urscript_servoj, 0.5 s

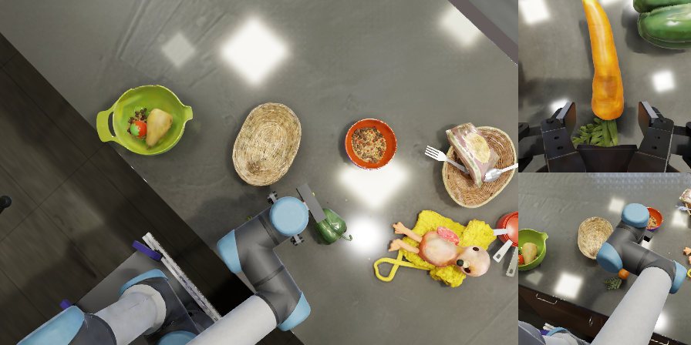R joints -194 -99 128 -119 -90 3, 400 41 88, 1 0 -100, -28 -96 0, 56. Camera 333 63 1367, 9 8 -99, 69 -72 0
servoj([-3.3775, -1.7212, 2.2304, -2.0854, -1.5718, 0.0502])
rq_move(87)

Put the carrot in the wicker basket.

servoj([-3.3802, -1.7023, 2.2574, -2.1277, -1.5721, 0.0476])
rq_move(86)
